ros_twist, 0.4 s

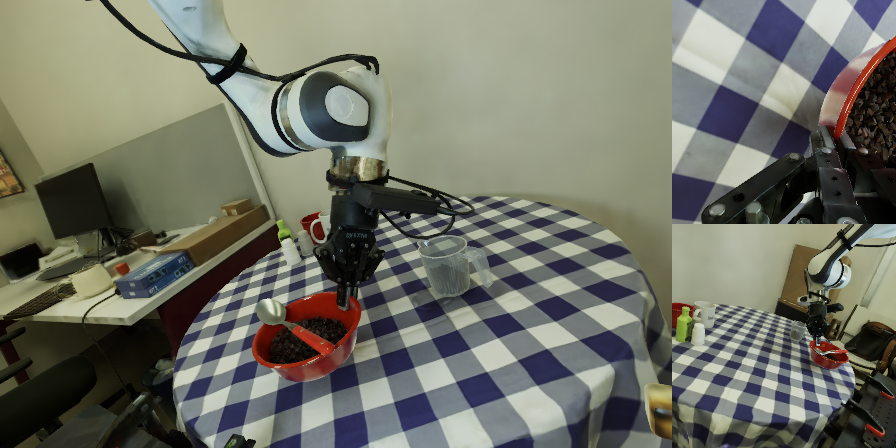R 434 -127 82, -44 16 -88, -82 32 47, 7. Camera 88 -415 343, 77 57 -29, 50 -82 -30

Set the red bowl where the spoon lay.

twist: {linear: {x: -0.017, y: -0.007, z: -0.064}, angular: {x: 0.00, y: 0.00, z: 0.00}}
gripper: {position: 0.000}
